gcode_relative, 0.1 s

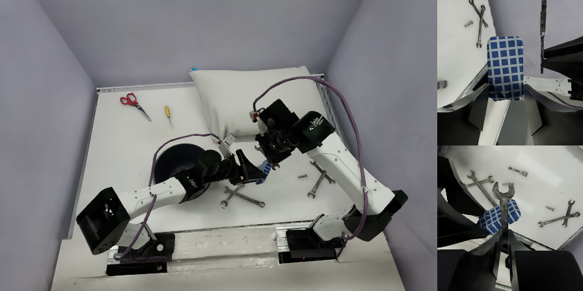R 215 -129 261, 31 19 -93, 52 -85 0, 10. L 182 -91 202, 27 -93 -25, -13 -29 95, 53. Camera -111 41 969, 47 -1 -88, -3 -100 -1

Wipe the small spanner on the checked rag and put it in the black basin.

T1 G91 G1 X0.0 Y0.0 Z0.0 A0.0 B0.0 C0.0 S0.0
T2 G91 G1 X0.0 Y0.0 Z0.0 A0.0 B0.0 C0.0 S11.6
